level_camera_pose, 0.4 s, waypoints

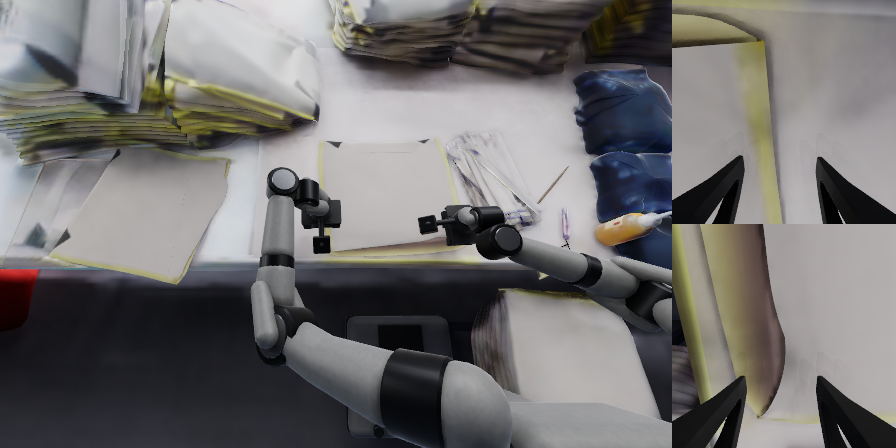R 319 719 232, 0 100 -1, -5 1 100, 49. L -37 719 264, -1 100 -1, -100 -1 -4, 50. Camera 754, 0 94 35, 100 0 0
R580680308500600499495501600049 L491680316499600499400499496050

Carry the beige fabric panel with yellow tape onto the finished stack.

R586682305500600499496501600050 L497682313500600499400500496050
